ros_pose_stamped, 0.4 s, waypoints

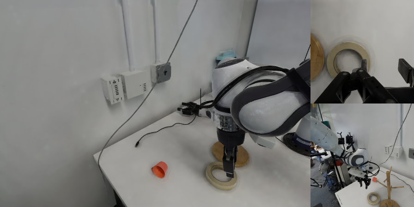R 562 76 142, -17 -5 -98, -36 93 1, 54. Camera 439 473 574, 70 -54 -46, -63 -77 -5
pose: {position: {x: 0.5620, y: 0.0755, z: 0.1419}, orientation: {x: 0.181, y: -0.979, z: 0.011, w: 0.089}}
gripper: {position: 0.0538}

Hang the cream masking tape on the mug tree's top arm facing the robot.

pose: {position: {x: 0.5974, y: 0.0703, z: 0.0559}, orientation: {x: 0.207, y: -0.973, z: 0.021, w: 0.104}}
gripper: {position: 0.0544}
